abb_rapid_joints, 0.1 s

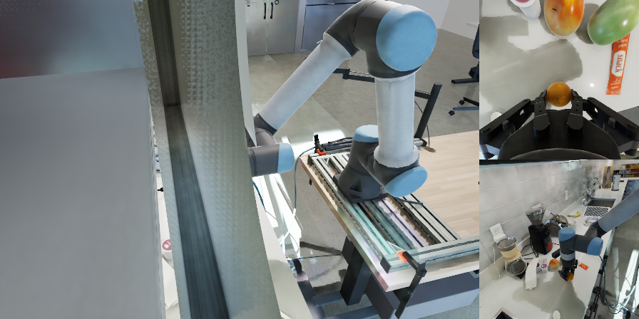R joints -180 -71 119 -137 -90 18, 496 137 50, -1 0 -100, -30 -95 0, 45. Camera 631 762 774, -19 -79 -58, -97 24 0
MoveAbsJ [-179.6,-71.4,119.2,-137.4,-90.2,18.0], vmax, fine, tool0;
g_MoveTo 44.6;

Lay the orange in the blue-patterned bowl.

MoveAbsJ [-179.6,-72.4,118.8,-136.2,-90.2,18.0], vmax, fine, tool0;
g_MoveTo 25.0;
